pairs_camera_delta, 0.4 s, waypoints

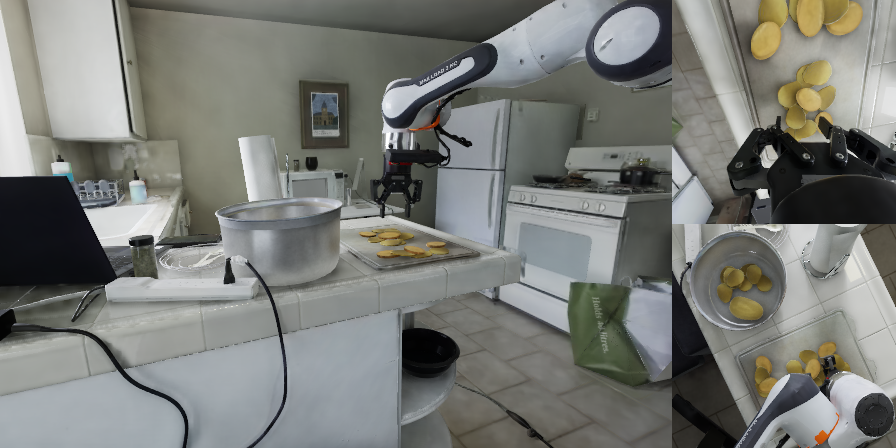R 162 -23 943, -2 98 17, -98 1 -19, 69. Camera 243, -3 -98 -21

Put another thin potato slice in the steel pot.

position x=-1 y=+6 z=+20 rotation rx=+1.1 ry=-1.5 rz=+0.9 grip=+1
